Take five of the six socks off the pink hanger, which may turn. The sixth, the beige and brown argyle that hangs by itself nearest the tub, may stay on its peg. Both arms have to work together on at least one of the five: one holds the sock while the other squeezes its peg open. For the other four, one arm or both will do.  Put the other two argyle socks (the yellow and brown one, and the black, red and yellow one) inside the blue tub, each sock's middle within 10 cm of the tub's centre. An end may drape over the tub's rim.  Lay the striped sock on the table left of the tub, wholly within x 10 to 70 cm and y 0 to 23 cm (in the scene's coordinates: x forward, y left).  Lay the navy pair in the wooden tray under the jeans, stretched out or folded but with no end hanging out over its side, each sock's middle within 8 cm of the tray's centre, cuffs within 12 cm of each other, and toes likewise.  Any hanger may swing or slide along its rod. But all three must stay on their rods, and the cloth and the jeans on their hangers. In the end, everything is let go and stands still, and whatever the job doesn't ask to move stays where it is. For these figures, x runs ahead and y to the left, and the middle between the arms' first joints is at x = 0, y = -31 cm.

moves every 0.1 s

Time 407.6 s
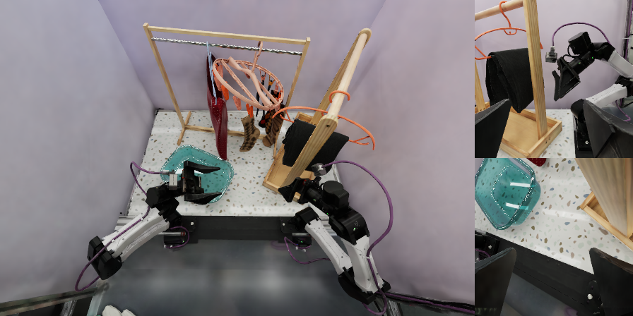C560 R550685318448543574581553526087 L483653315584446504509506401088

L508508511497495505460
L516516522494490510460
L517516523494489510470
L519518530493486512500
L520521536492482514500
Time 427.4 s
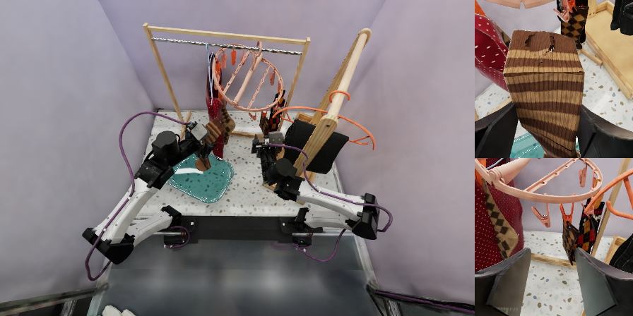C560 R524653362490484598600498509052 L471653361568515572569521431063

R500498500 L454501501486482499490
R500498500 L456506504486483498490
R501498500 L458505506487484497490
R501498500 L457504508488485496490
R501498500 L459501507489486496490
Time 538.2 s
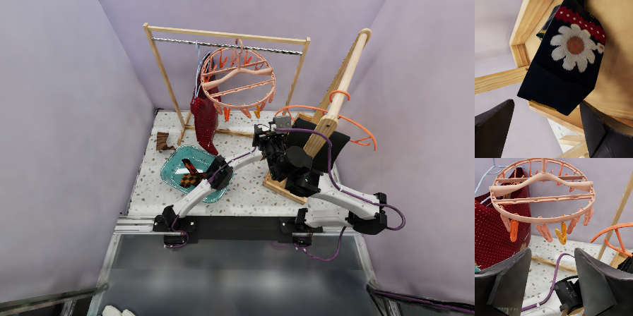C560 R521628354481486597598499519051 L581721391586549514455586476079

L500502498
L500503498
L499503498
L499503498
L499503498
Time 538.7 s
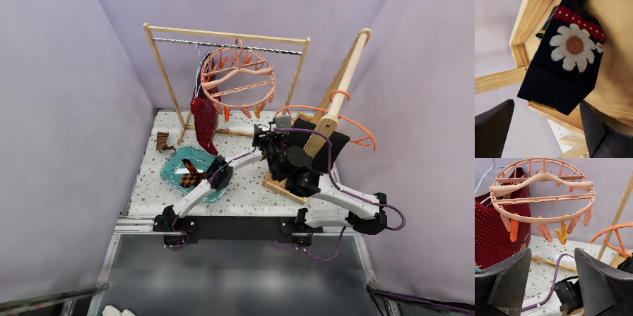C560 R521628354481486597598499519051 L581721391586550514454586476079

hold
L500498499
L500497499
L500498499
L500498499
L494492499499501498500
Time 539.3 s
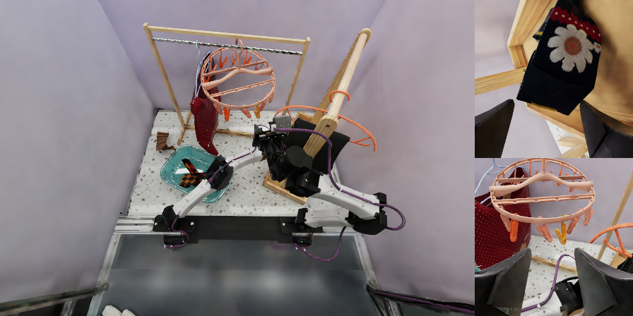C560 R521628354481486597598499519051 L581723391585550513454585476079

L487485498499502497500
L477475496499503492500
L469463497498504488500
L463458499499505482500
L460453506499504477500
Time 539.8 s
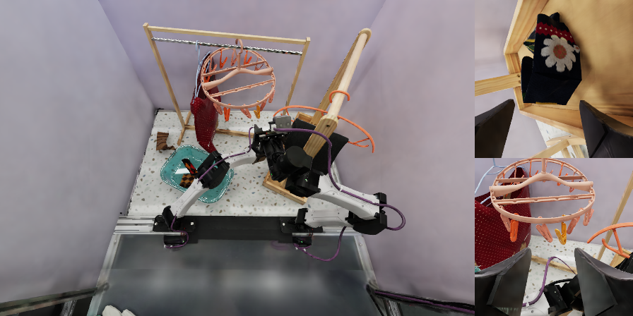C560 R521628354481486597598499519051 L572723384588547504456586473078

L467453509501503477500
L467454509499501479500
L466455507498500482500
L460456504496499483500
L470457506498498486500
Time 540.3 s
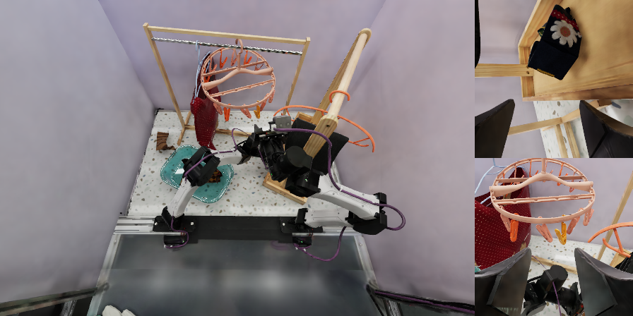C560 R521628354481486597598499519051 L557716384595532501471590467078

L469455506496496487500
L467457503492494489500
L461464499489493491500
L463462497486491492500
L469463498486490493500
